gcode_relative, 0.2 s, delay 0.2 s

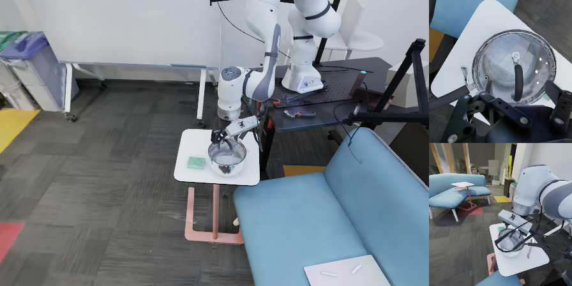R 473 346 146, 0 0 -100, 94 35 0, 86. Camera 662 1035 873, -13 -69 -71, -98 19 0

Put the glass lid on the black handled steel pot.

G91 G1 X0.0 Y0.0 Z0.0 A0.0 B0.0 C0.0 S85.7
